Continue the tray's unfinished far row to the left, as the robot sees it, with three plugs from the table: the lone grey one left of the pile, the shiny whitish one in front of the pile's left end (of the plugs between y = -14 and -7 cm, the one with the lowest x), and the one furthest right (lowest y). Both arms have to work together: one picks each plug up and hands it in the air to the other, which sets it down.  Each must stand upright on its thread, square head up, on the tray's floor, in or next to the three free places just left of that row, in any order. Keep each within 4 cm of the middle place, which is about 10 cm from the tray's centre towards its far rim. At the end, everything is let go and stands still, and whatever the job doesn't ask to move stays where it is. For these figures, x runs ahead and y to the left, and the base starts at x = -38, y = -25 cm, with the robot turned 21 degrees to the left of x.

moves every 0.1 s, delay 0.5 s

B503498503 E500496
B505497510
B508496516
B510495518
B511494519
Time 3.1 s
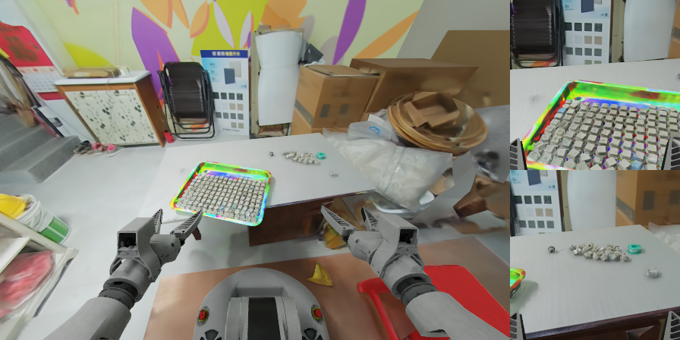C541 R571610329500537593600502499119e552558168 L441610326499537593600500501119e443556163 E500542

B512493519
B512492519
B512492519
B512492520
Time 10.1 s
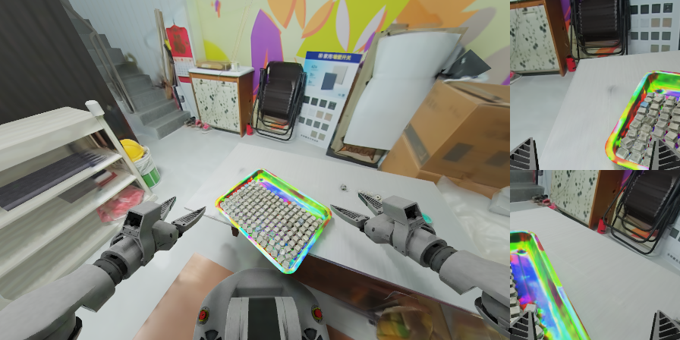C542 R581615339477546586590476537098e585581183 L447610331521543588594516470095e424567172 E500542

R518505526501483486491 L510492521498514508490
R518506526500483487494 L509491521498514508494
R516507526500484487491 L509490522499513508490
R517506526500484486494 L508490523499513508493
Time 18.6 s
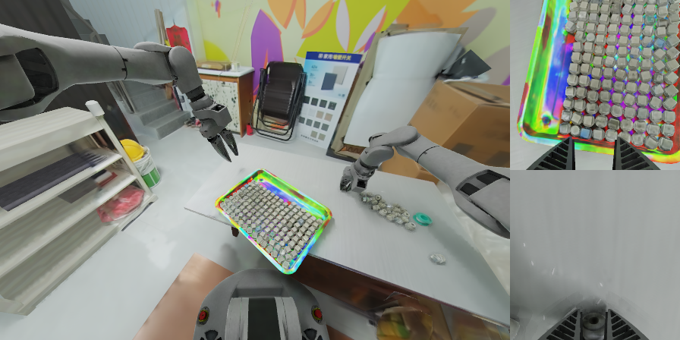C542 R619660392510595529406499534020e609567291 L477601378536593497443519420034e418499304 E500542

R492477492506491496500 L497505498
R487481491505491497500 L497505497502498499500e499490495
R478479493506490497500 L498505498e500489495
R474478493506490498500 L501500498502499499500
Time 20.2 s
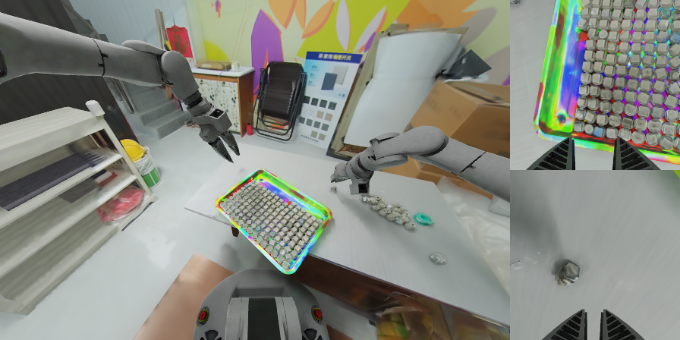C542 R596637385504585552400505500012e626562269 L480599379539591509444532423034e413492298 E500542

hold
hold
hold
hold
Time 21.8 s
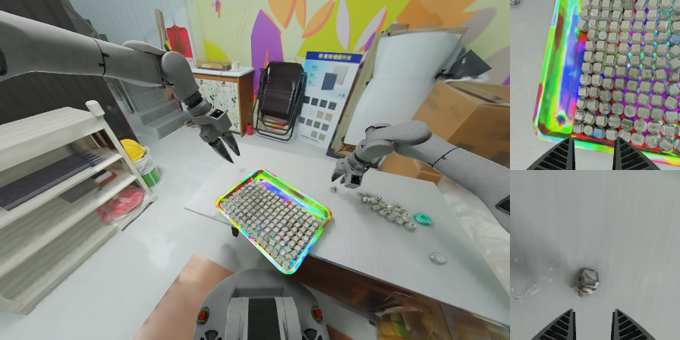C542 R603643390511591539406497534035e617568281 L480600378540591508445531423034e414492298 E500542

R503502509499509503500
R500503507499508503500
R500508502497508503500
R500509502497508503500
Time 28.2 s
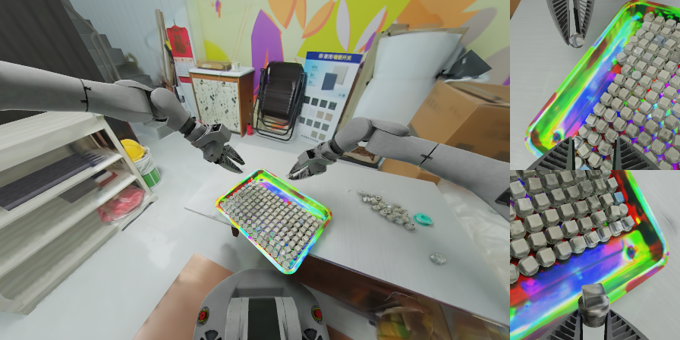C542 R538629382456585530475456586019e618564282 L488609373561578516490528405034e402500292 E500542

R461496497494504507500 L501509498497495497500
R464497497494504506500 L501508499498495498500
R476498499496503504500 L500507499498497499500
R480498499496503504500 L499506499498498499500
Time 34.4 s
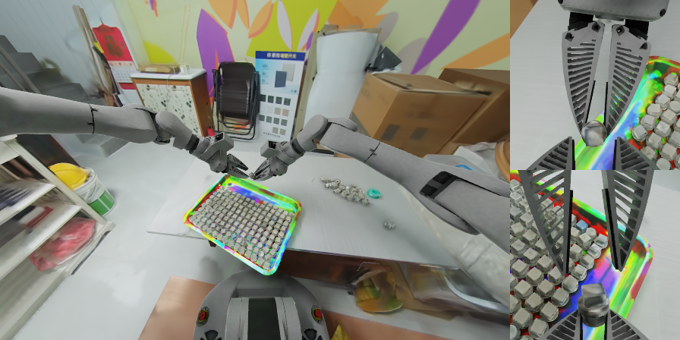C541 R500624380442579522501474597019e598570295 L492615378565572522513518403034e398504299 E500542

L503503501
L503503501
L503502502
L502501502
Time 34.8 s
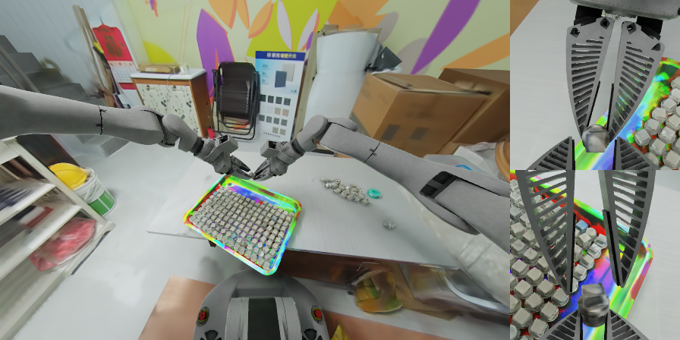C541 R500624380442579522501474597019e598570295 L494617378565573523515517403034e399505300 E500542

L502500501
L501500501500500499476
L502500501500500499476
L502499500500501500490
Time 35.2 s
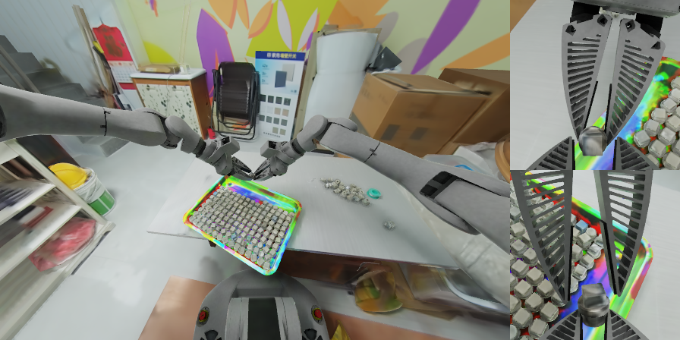C541 R500624380442579522501474597019e598570295 L495618379564573523516517403034e400505301 E500542

L502498500500501500495
L502498500500500500495
L501498500501500500495
L501498500501500500505
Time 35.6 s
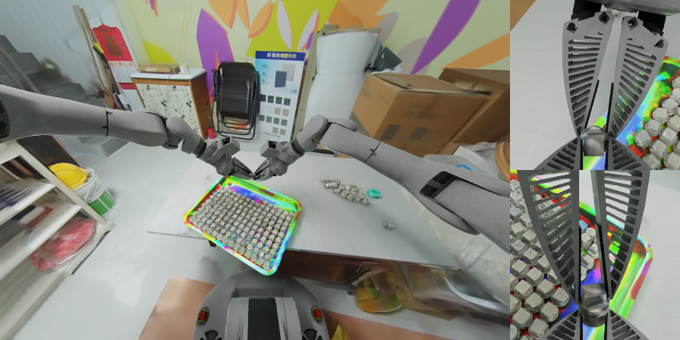C541 R500624380442579521501474597019e598570295 L495619379564573523516517403015e401506302 E500542

hold
hold
hold
hold
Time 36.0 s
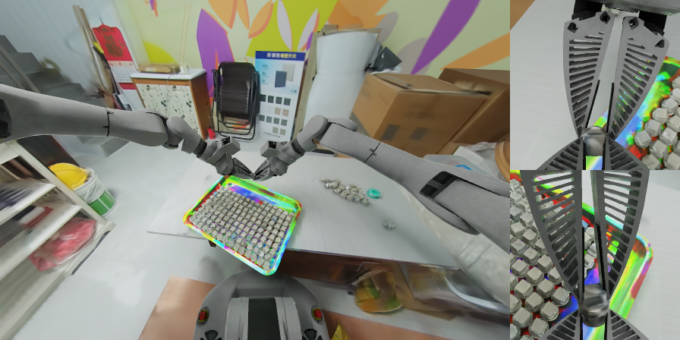C541 R500624380442579522501474597019e598570295 L496619379564573523516517403015e401506302 E500542

R500500500500499500514
R500500500500499500512
R501499499500500500509
R502498498
R509490497
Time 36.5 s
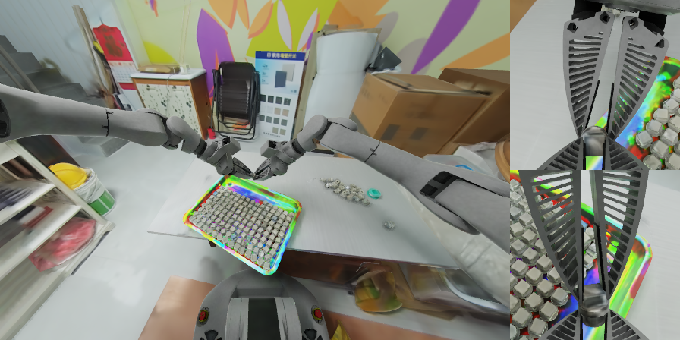C541 R500624381442579522501474597021e598569295 L496619379564573523516517403015e401506302 E500542

R515481495
R527483494500501497500 L502501499500503503500
R535489493499501494500 L503502498500506507500
R539492493499501492500 L502502499500507509500
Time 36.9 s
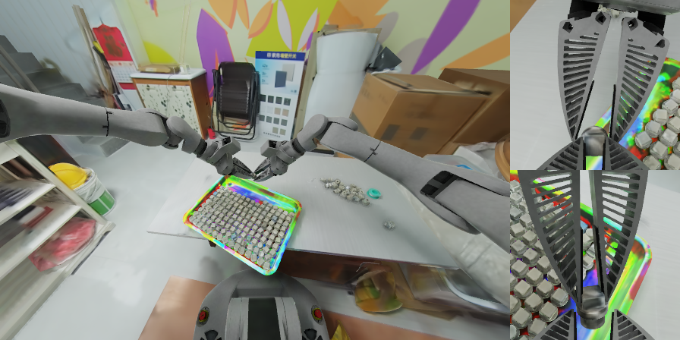C541 R501622380442579521500474597030e599568295 L496619379564573523516517403015e401505302 E500542

R525494498499501495500 L501501501500504506500
R527498501500501495500 L501502500500503507500
R534500501499501494500e515482497 L501504499500505509500
R541500502499501493500e518479496 L503504499500506510500
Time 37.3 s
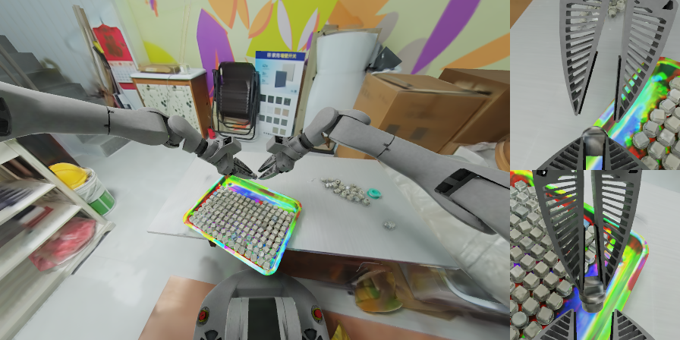C541 R509617377445581521500475597030e603566294 L497619378563575520511517402015e403504303 E500542

R527495504500501496500 L502503500500504506500
R526498505500501496500 L502504500500504506500
R532503503499501495500 L502506499500505508500
R540504506499501494500 L503506498500506510500
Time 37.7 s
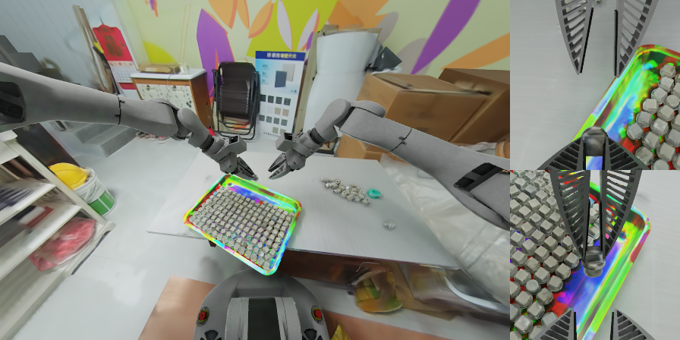C541 R520617376452585520499477597030e608561293 L498620377556581516502518402015e408501306 E500542

R527503504500501496500e509486497 L502503500500504506500
R526503506500501496500e509486497 L502504501500504506500
R532500510500501495500 L502507499500505508500
R538503511500501494500 L504509498500506510500
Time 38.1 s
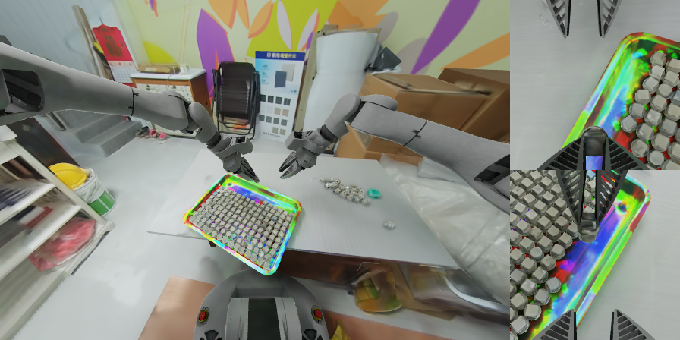C541 R532616377457588520499477597030e613555292 L500621376550586512494517402015e414499309 E500542

R525503506500500496500 L503506500500504506500
R525505506500500496500 L503506500500504506500e514503506
R532508508499501495500e505489499 L502509499500505508500
R538510509499501495500e505488499 L502514496499506509500
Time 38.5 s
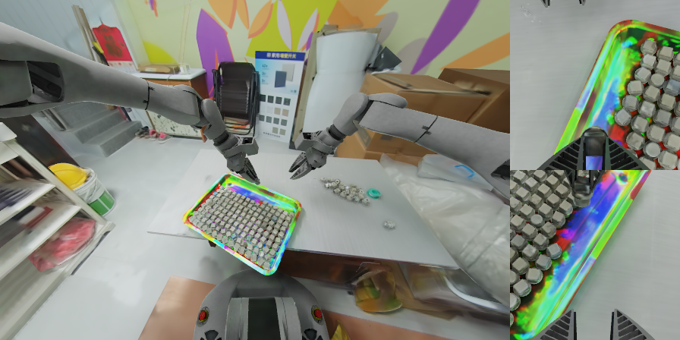C541 R545618380464591519498479598030e616551290 L501624374540591508484515403015e422497312 E500542

R525499512501501497500 L501510498500504506500
R524503510501501496500 L501511498500504507500
R531509509500500495500 L500514498500505509500
R536512510499500494500 L502516497499506510500
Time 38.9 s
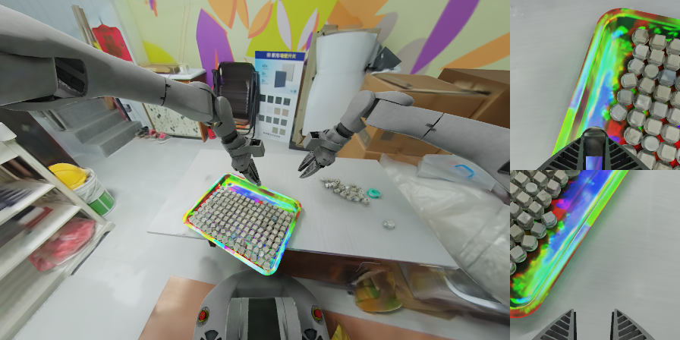C541 R556622381470594517498481598030e617549290 L503626374532595505475514404015e430496314 E500542

R523508507499500496500 L500512498499504506500
R521509507499500496500e499491504 L500513498500504506500
R528513509499501495500e499491505 L500516498500505508500
R532507517501501494500 L502518497499506509500
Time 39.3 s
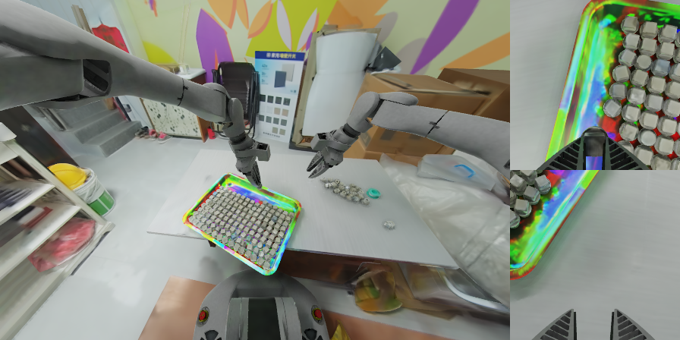C541 R566623385474595518498480598030e617547290 L504629373525597503468511406015e437497316 E500542

R520504512501500496500 L500513498499504506500
R520510509500500496500 L500513498500504506500
R527516510499501494500 L499516499500505508500
R529519510498501493500 L500518498499506509500
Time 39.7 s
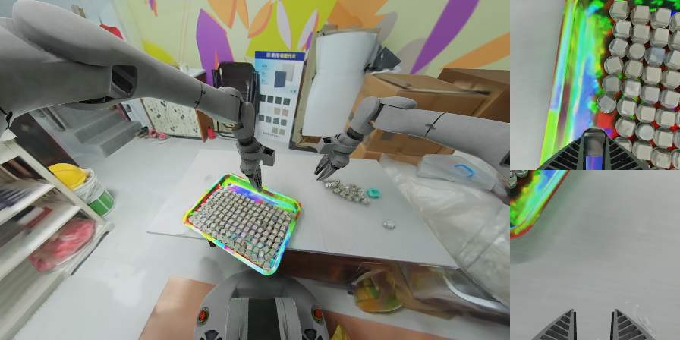C541 R577629387481597516498483599030e617546292 L504633373516599502460508408015e445499318 E500542

R519514506499500495500e494494509 L501514498499505506500
R513514505499500495500e494493508 L502508498500502502500e505509501
R510507511501501495500 L500504499
R507509509500500495500 L499503498
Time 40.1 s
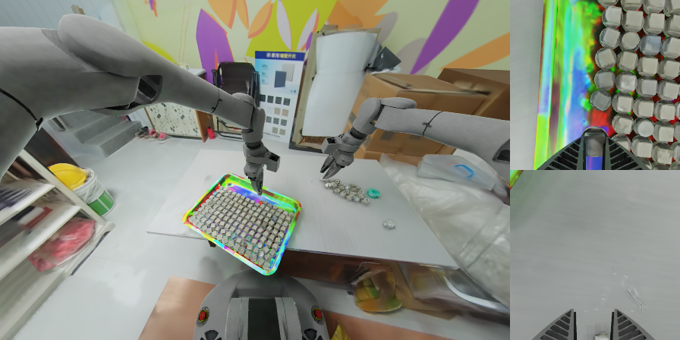C541 R588633392489598517498483599030e614545294 L504639373504600500453502412015e455503318 E500542

R509511506499500495500 L498502499
R507510504499500496500 L499502499
R505510501499500497500 L499502499
R505509500e498496503
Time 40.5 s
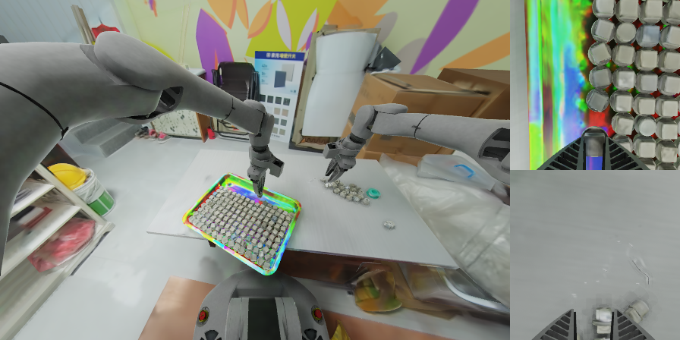C541 R592639394495599515498485599030e612545297 L505641372501600500450501413015e459506318 E500542

R506507501500500497500e499494503
R503500506
R502501505
R504505502500501498500
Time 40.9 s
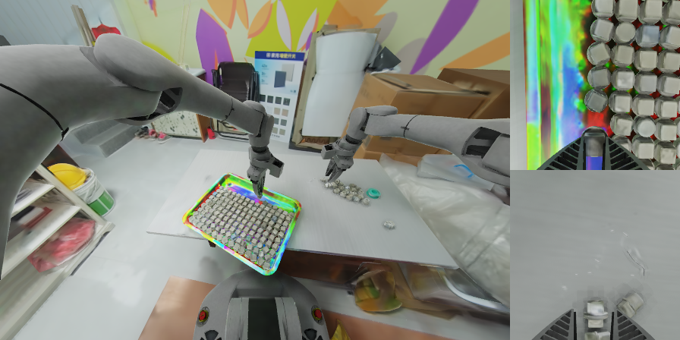C541 R595643395500599514497486599030e609545300 L504642372501600500451501413015e459506319 E500542

R503505501
R503504500
R504502500e500496502
R504502500e500496502
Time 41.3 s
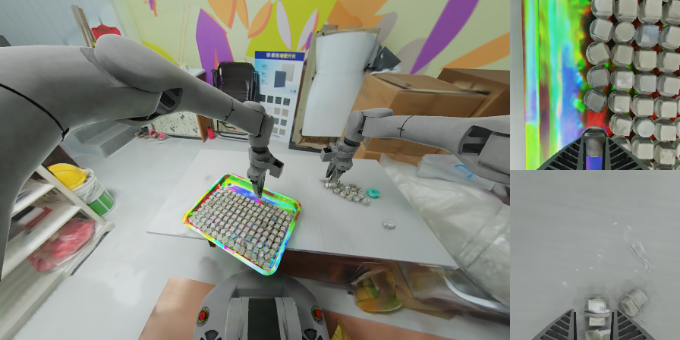C541 R596644396502599514497486599030e608545301 L504642372501600500451501413015e459506319 E500542

R501497503
R500498502
hold
hold
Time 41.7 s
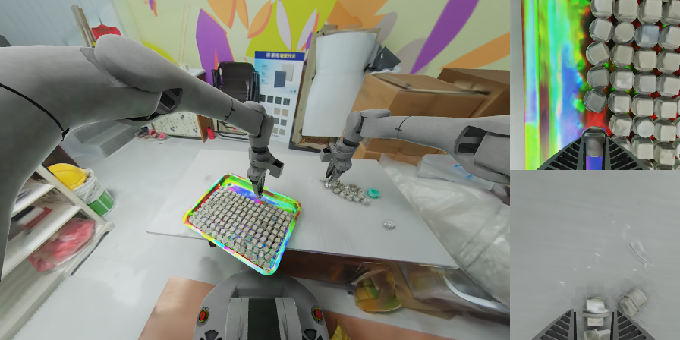C541 R597646396503599513497487599030e607545302 L504642372501600500451500413015e459506319 E500542

hold
hold
hold
hold
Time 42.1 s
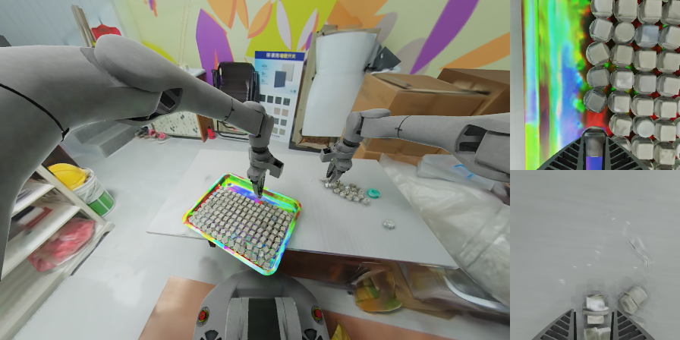C541 R597645396503599514497486599030e607544302 L504642372501600500451501413015e459506319 E500542

hold
R499502500 L501501501
R498504501 L502501502
R498506501 L503502502
R497507500 L503502501
R498506500 L502502501
R498506500 L502502500
R498506500e497497503 L502504499
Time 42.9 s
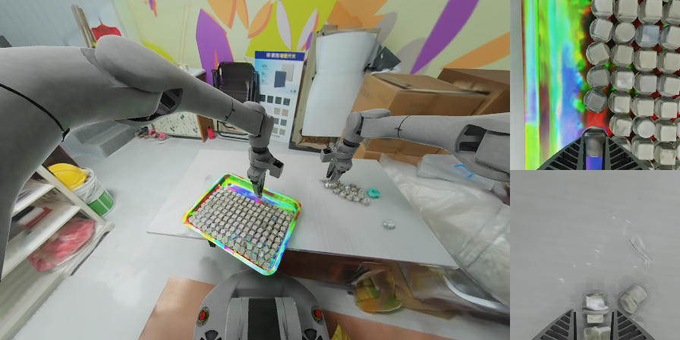C541 R597645397504599514498486599030e607544302 L505642372501600500451501413015e459507319 E500542

R497507500e497496503 L502505499
R497501504 L502505500
R497502503 L501505500
R499504501 L501505500
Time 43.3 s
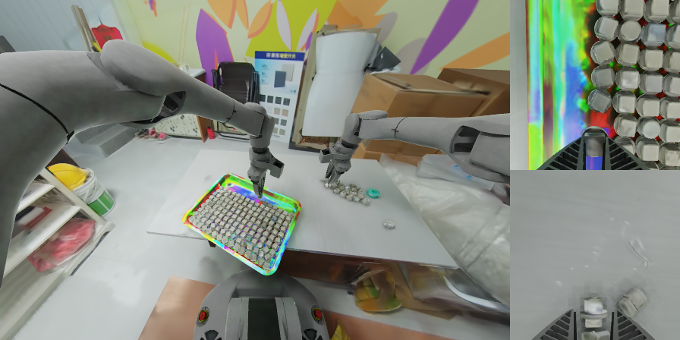C541 R597648397504599514498486599030e606545303 L505643373501600500451501413015e460508319 E500542

R499506500 L500505500
R499507500 L500505500
R498507499 L500505500
R498506499 L500504500
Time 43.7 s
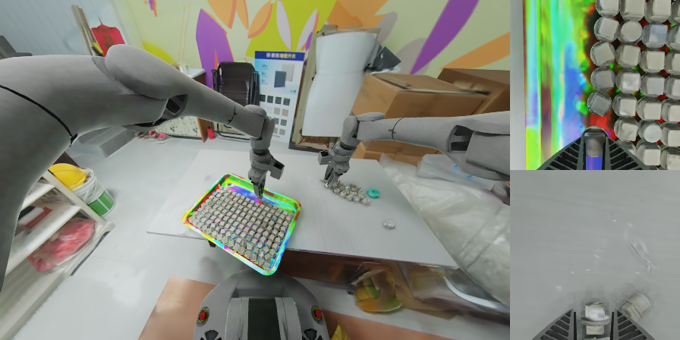C541 R596649398504599514498486599030e605545303 L505645373501600500451501413015e460509319 E500542

R499506499 L500505500
R499506500 L500506500
R499506500 L500506500
R498505500 L500504500
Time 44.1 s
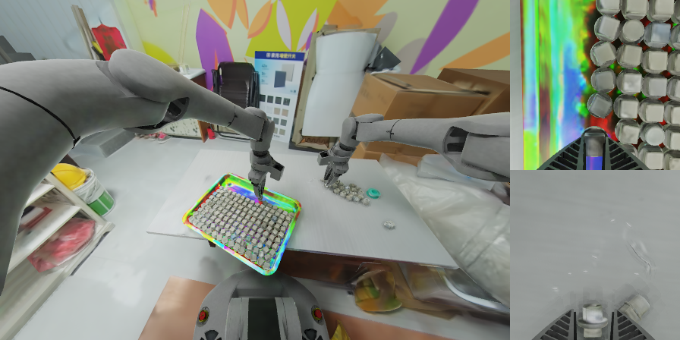C541 R596651398504599514498486599030e604545304 L505647373501600500451501413015e461510319 E500542

R498504500 L500505500
R498505500e497498503 L500506500
R499504500e498497503 L500504500
R499499503 L500503500
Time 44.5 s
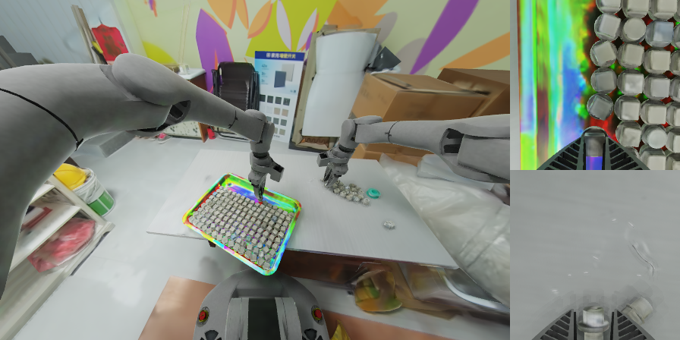C541 R596653398504599514498486599030e604546304 L505648373501600500451501413015e461512319 E500542

R499499503 L500503500
L500504500
L500503500
L500503500
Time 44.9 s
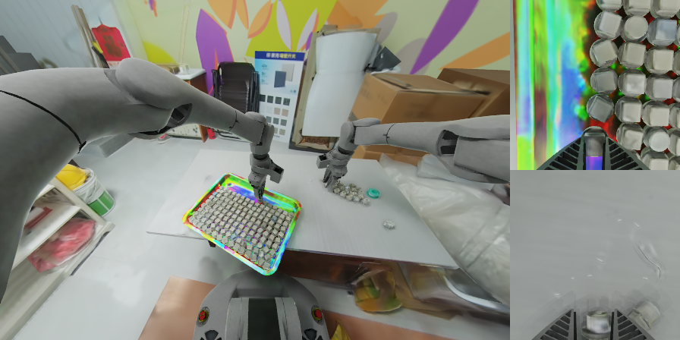C541 R596655398504599514498486599030e603546304 L505650373501600500451501413015e461513319 E500542

L500503500
L500503500
L500503500
L500503501
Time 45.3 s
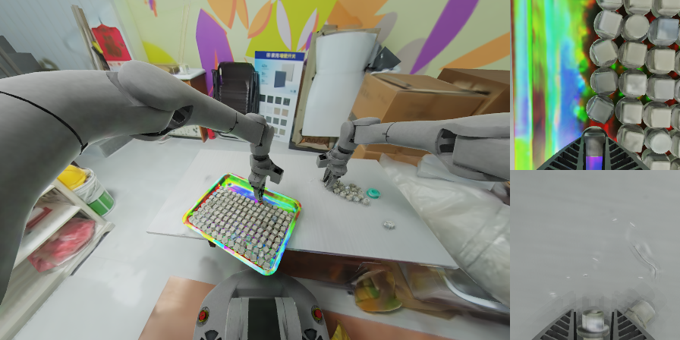C541 R596654398504599514498486599030e603546305 L505651373501600500451501413015e462514319 E500542

L500503501
L500503500
L500504499
L500500500
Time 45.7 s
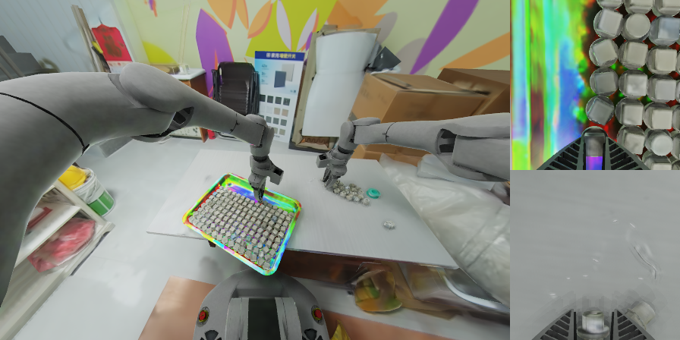C541 R596654398504599514497486599030e603546305 L505652373501600500451501413015e462514319 E500542

hold
hold
hold
R500503500 L500500500500500500514
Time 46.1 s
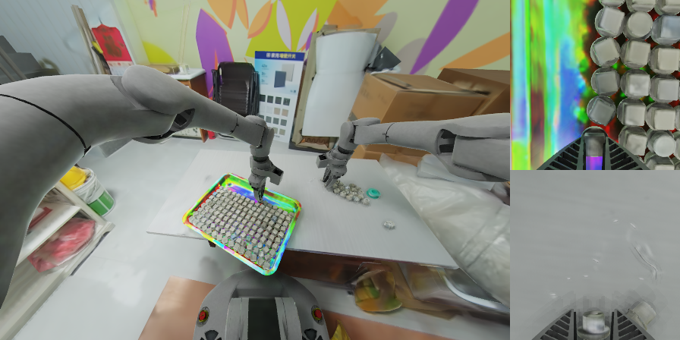C541 R596654398504599514497486599030e602546305 L505653373501600500451501413015e462515319 E500542

R500507500 L500500500500500500511
R500508500 L500499500500500500507
R500507500
R500506501 L500493500
R499505501500501500500 L500487500
R499503501 L500478500
R499502501 L500473501
